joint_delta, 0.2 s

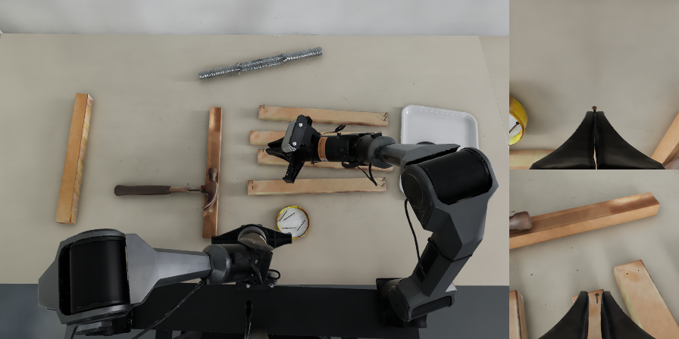R joints 17 114 -48 -77 -45 35, 339 -46 69, 26 78 -57, 94 -33 -2, 9. L joints -80 105 -52 36 42 72, 144 10 40, 37 3 -93, -2 100 2, 1. Camera 1 4 851, 34 -1 -94, -2 -100 0

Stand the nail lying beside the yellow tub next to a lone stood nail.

R501499502502504502499 L514482513506479479499
